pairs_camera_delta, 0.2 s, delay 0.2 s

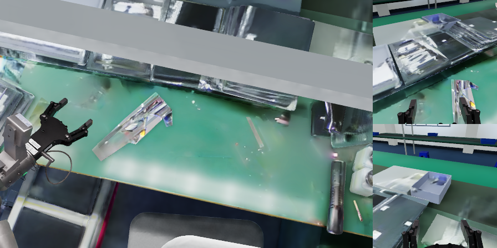R 401 -100 862, -18 -86 48, 98 -18 5, 70. L -253 -23 975, 61 -63 49, 77 62 -16, 70. Camera 1089, 0 -28 -96

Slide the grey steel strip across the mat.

L: position x=+10 y=+52 z=+42 rotation rx=-1.3 ry=+2.1 rz=+7.1 grip=-6
